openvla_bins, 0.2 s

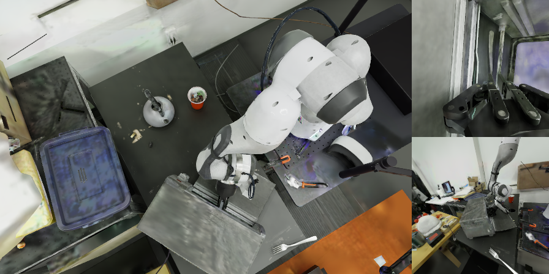R 55 302 1066, -14 91 39, -25 35 -90, 15. Camera 1187, 0 -26 -97

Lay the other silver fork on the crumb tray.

133 118 123 126 126 129 43
